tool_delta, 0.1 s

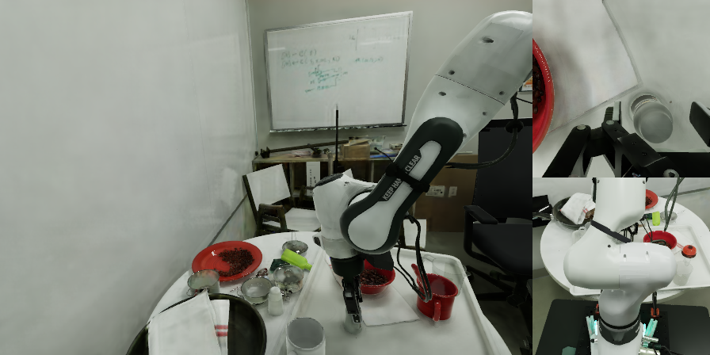R 196 500 526, 19 98 -8, -35 -1 -94, 64. Camera 563, -2 27 96, 100 6 0

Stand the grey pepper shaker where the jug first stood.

R490497509500498500499
